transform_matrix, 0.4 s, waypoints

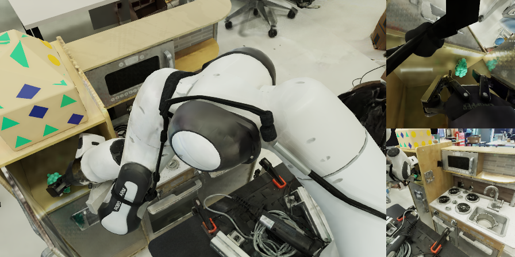R 583 461 222, 51 51 -70, -52 82 21, 62. Camera 13 347 1006, 54 -31 -78, -50 -87 0
matrix: -0.682 -0.525 0.509 0.583 -0.256 0.824 0.506 0.461 -0.685 0.215 -0.696 0.222; gripper: 0.062

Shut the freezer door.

matrix: -0.694 -0.557 0.455 0.521 -0.312 0.803 0.507 0.439 -0.648 0.210 -0.732 0.235
